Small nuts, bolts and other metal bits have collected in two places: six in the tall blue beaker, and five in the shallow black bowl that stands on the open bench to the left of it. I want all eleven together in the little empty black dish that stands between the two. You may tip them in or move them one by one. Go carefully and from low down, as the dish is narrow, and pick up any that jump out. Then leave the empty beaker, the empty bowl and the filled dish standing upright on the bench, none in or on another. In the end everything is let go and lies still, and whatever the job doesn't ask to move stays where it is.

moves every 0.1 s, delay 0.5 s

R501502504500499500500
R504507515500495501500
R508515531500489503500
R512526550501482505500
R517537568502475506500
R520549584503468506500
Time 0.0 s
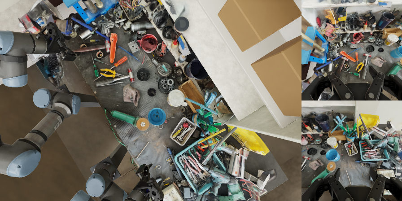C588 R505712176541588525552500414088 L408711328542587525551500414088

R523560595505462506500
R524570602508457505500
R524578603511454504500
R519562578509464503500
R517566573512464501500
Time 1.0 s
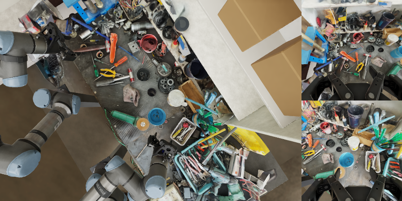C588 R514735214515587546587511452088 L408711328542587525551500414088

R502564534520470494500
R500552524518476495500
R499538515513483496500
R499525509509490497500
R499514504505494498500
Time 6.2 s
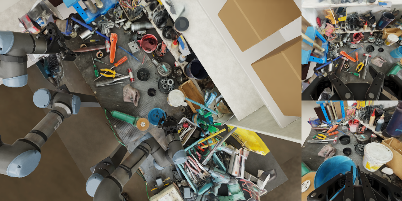C588 R518786242479565573597506523011 L408711328542587525551500414088

R500498501
R500495501
R500490502498501498493
R500485504497502497493
R500482508494503493493
R499481511492504491493
R498483514488506488493
R498485516486507485493
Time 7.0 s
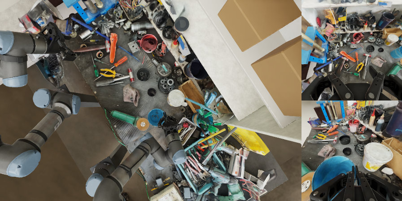C588 R518786242479565573597506523007 L408711328542587525551500414088

R497487518484508484493
R497489518483508483493
R497490519482509482493
R497491520481509482493
R497491521480509482493
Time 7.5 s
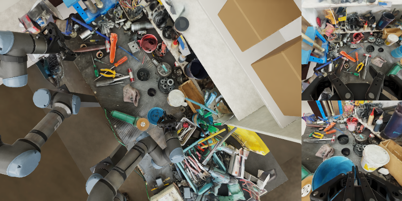C588 R518782245486572568598501519007 L408711328542587525551500414088

R497492521480509482493
R497494521479509482493
R496496521479510482493
R496498521479510483493
R496499522478509483493
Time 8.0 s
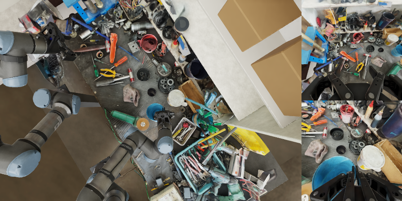C588 R517780249503583556599488512007 L408711328542587525551500414088

R496501521478509484493
R496503521478509485493
R496504521478509485493
R496505521478509486493
R497504516483506489493
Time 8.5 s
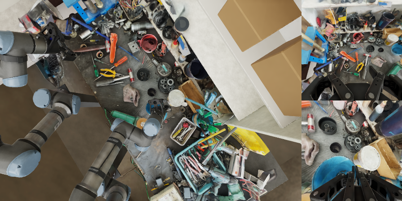C588 R516779256525591532596471507007 L408711328542587525551500414088

R497503515483506490493
R497503515484506491493
R497503513486505492493
R497503513486505492493
R497503513486505493493
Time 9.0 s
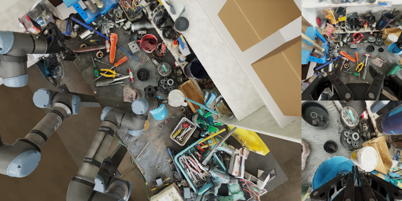C588 R515781262541591508591459506007 L408711328542587525551500414088

R497503512486505493493
R498502510489504494493
R498502510489504495493
R498502509490504495493
R498502509490504495493
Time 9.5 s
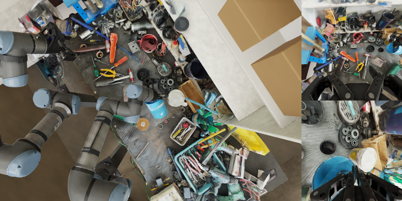C588 R515782266549587490587452508007 L408711328542587525551500414088

R498502509491504496493
R498502508491503496493
R498501507493502497493
R498501506494502497493
R499501506494502497493
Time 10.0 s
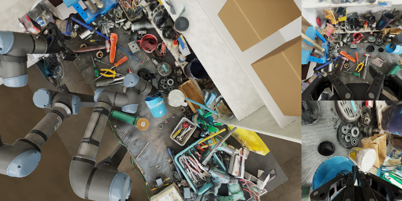C588 R514783269553582477585448510007 L408711328542587525551500414088

R499501506494502497493
R499500506495502498493
R499500505495502498493
R499500505495502498493
R499500505495501498493
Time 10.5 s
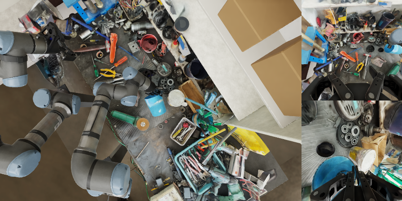C588 R514784271555577468583446512007 L408711328542587525551500414088

R498501505496501498493
R498501505496501498493
R499500504497501499493
R499500504497501499493
R499500503497501499493
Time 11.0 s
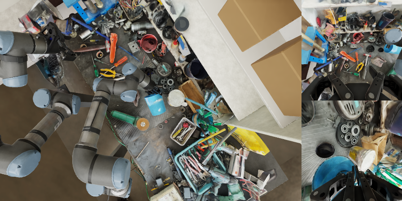C588 R514784272556575463582445513007 L408711328542587525551500414088

R499500504496501498493
R499500504496502498493
R499500504496502498493
R499500504496501499493
R499500503
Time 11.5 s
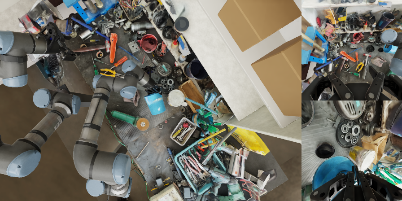C588 R513785273556572459582444514007 L408711328542587525551500414088

R499500502
hold
hold
hold
hold
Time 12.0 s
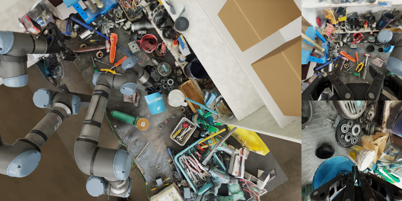C588 R513785274557569455581444515007 L408711328542587525551500414088

hold
hold
hold
R500501501497500499493
R500502502494500498493
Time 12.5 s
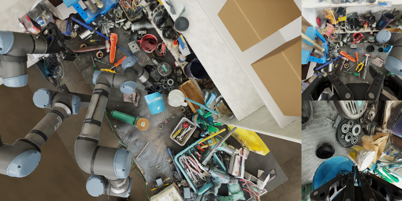C588 R513785274557569454581444516007 L408711328542587525551500414088

R500504503490500496493
R499506504487500495493
R499507504486500495493
R499507505485500495493
R499506504487500496493
R499505504489500497493
R499504504490500497493
R499504504491500497493
R499504504492500497493
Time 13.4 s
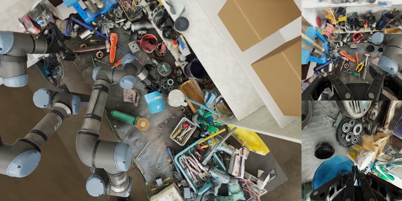C588 R513786275559561448579443522007 L408711328542587525551500414088

R499503504492500497493
R499502504492500498493
R499501504492500498493
R498501505492500498493
R498501505493500498493
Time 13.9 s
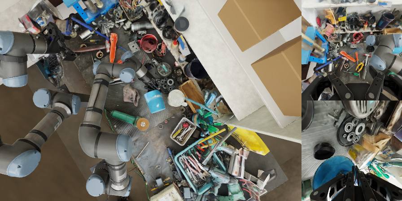C588 R512787277561553441577443529007 L408711328542587525551500414088

R498501505493500498493
R498501505493500498493
R499500503494500498493
R499500503494500498493
R499500503495500498493
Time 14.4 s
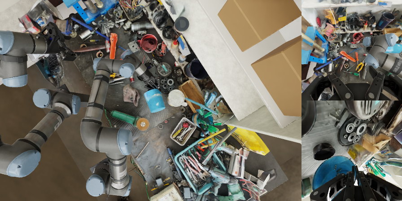C588 R512788278562546437576444534007 L408711328542587525551500414088

R499500503495500498493
R499500503495500498493
R499500503495500498493
R499500503495500499493
R499500503495500499493
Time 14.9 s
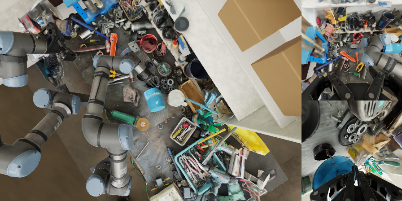C588 R512788279563540434574445537007 L408711328542587525551500414088

R499499503495501499493
R499499503495501498493
R499499503494500498493
R499499503494500498493
R499499503495500498493
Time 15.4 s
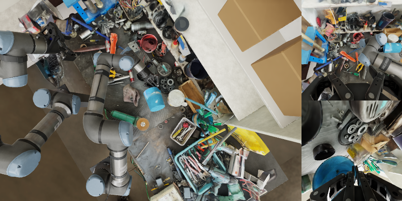C588 R511788280564536432573445540007 L408711328542587525551500414088

R499499502496500499493
hold
hold
hold
hold
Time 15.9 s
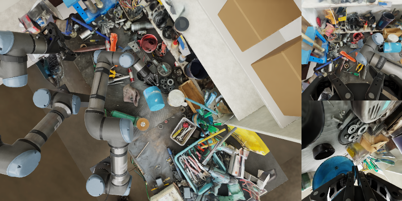C588 R511788281564531430573446543007 L408711328542587525551500414088

hold
hold
hold
hold
R501500498503499501493
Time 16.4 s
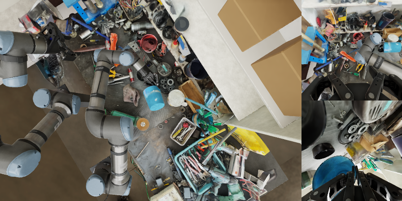C588 R511787282565528429572447545007 L408711328542587525551500414088

R501499496506499502493
R503498491512497504493
R504495488517496506493
R505494484521495508493
R505493482524494509493
R505492481525494510493
R505492480526494510493
R505492480526494511493
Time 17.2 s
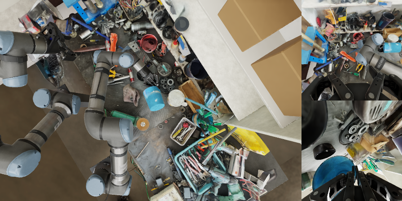C588 R511788281565532431573446543007 L408711328542587525551500414088

R505492480526494511493
R505492480526493512493
R505492480526493512493
R505492480525493512493
R505492480525493513493
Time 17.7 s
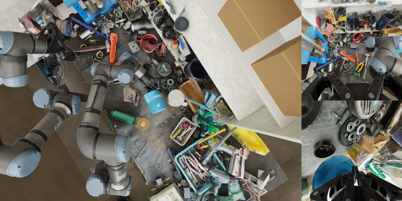C588 R512787276564553445576444534007 L408711328542587525551500414088

R505492481525493513493
R505491481525493514493
R505491481525493514493
R505491481525493514493
R504491481525493514493
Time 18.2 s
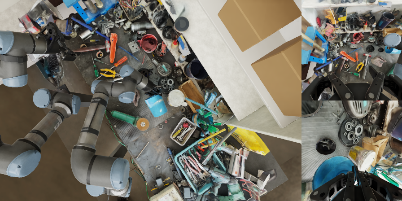C588 R513785270559573466580446524007 L408711328542587525551500414088

R504491481524493515493
R504490481524493515493
R504490481524493515493
R504491481524493516493
R504491481524493516493
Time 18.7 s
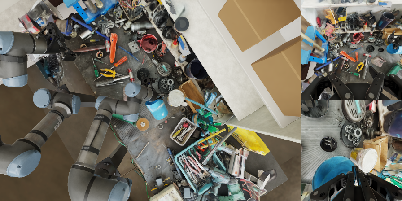C588 R515783265549587491586453517007 L408711328542587525551500414088

R504492480524493517493
R504493480524492517493
R504494480524492517493
R504495480524492518493
R503497480523493518493
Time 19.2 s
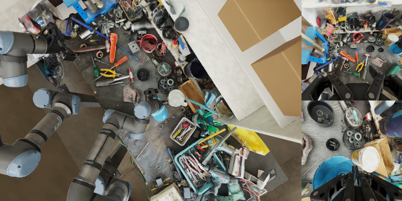C588 R516781259534592516592464512007 L408711328542587525551500414088

R503499480522493517493
R503501484517494514493
R503502485515495513493
R502503486514495512493
R502503487513496511493
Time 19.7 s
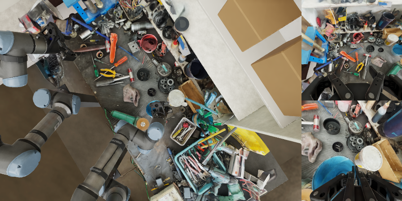C588 R517780253515590541597478512007 L408711328542587525551500414088

R502504488512496511493
R502504489511496510493
R502505489510496509493
R502505490509497509493
R501503492507498506493
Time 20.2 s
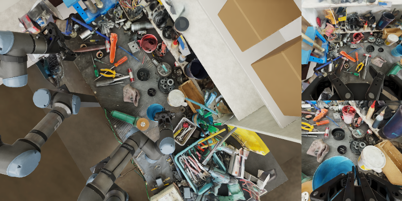C588 R517780249499582558598491516007 L408711328542587525551500414088

R501503494506498505493
R501503495505498504493
R501504495505498504493
R501505495504499504493
R501505496504499504493
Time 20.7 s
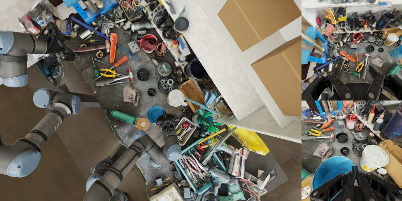C588 R518782245488574566598499519007 L408711328542587525551500414088

R501504496504499503493
R501503497503499502493
R501503498502499502493
R501503498
R501503498
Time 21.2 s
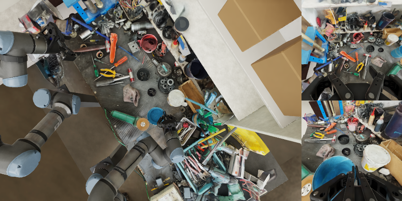C588 R518783244483570570598503521007 L408711328542587525551500414088

R501503498502500501493
R501503498
R501503498
R500502498
R500503499501500501493
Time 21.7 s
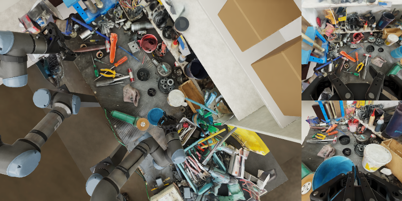C588 R518784243481567571597505522007 L408711328542587525551500414088

R500503499
R500503499
R500503499
R500502499
R500502499
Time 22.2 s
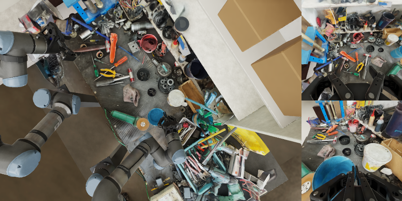C588 R518785243480566572597505522007 L408711328542587525551500414088

hold
hold
hold
R500500499500500500519
R500500499500500500519
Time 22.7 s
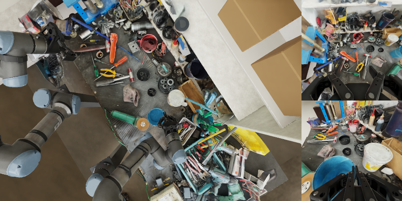C588 R518786243479566573597506522007 L408711328542587525551500414088

R500500499500500500519
R501499499500500500519
R500496499500500500512
R501493500
R500487501500500500540
R501482501500500500540
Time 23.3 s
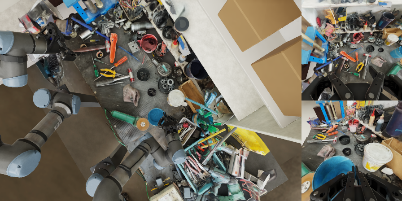C588 R518786243479566573597506522010 L408711328542587525551500414088

R501478501500500500540
R501476501501500500540
R501475501501500500540
R501474501501500500537
R500474501501499500523
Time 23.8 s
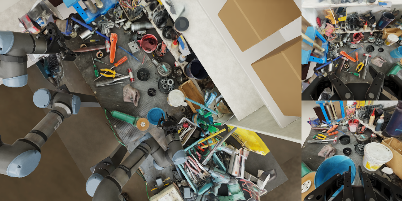C588 R518785242479566572597506522026 L408711328542587525551500414088

R500474501500499500522
R500474501500500499514
R500474501
R500479501
R500485502
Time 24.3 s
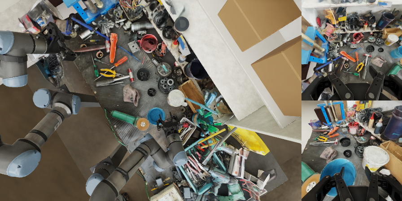C588 R518779242479566573597507522069 L408711328542587525551500414088

R500490502
R500494502
R500496502
R500497502
R500497502
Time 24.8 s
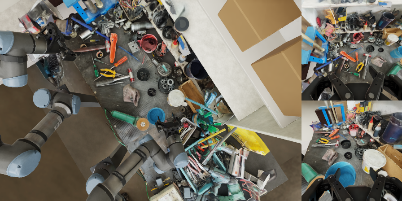C588 R518773242479566572597506522087 L408711328542587525551500414088

R500498501
hold
hold
hold
hold
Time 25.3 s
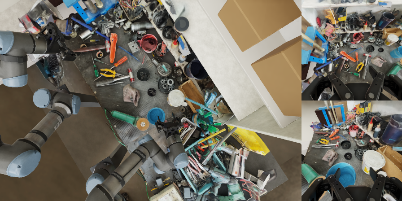C588 R518771242479566572597506522087 L408711328542587525551500414088

hold
L501501501
L503502505
L507505510501501500500
L512509517
L519513524502502500500
L525518530503502499500
L532523534504502499500
L539528537504503499500
L547533539504503499500
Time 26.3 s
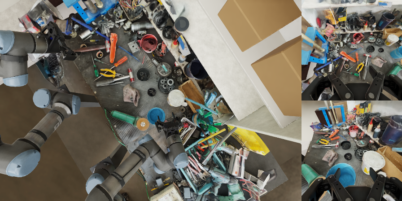C588 R518770243480566573597506522087 L408711329542587525550501414088

L554539538505503498500
L561545536505504497500
L568551532506504497500
L573556526506504496500
L577561518506504495500
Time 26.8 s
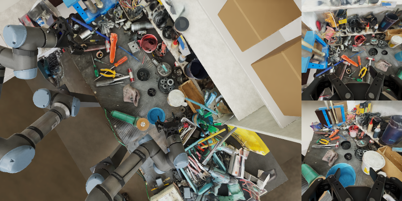C588 R518771243480566573597506522087 L416717338543586527548503413088

L580565509506505495500
L582568499506505494500
L582571489505505493500
L581573479505505493500
L577574469505505492500
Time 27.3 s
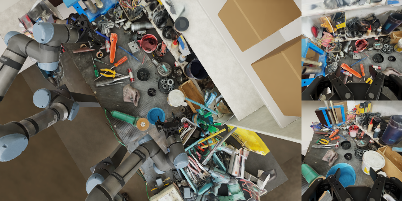C588 R518771243480566573597506522087 L435730348547583530545507411088

L573574460504505491500
L567573452504505491500
L561571445503505491500
L553569439503505491500
L545565435502505491500
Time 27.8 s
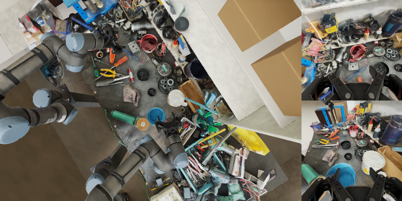C588 R518771243479566573597506522087 L460750348554578532541509409088

L538561433502505491500
L530556433501504491500
L524550435501504491500
L517545438500504492500
L512539443500504492500
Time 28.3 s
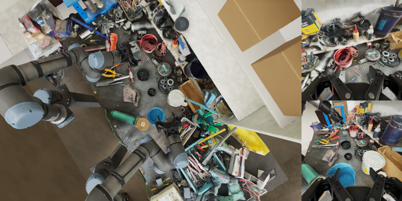C588 R518771243479566573597506522087 L480772334562571532537509408088

L508534449500503493500
L505528457499503494500
L503522466499502496500
L501515475499501497500
L500510484
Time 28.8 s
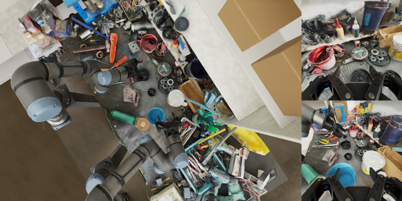C588 R518771243479566573597506522087 L489788314570565530533507406088

L500506491
L500503495
L500502498
hold
hold
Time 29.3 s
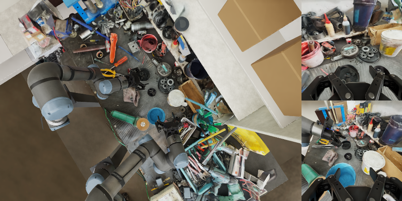C588 R518771243479566573597506522087 L490796302575561527531505405088

hold
L499502499500500500460
L499504498500500500460
L499508498500500500460
L500511498
L500510498500500500460
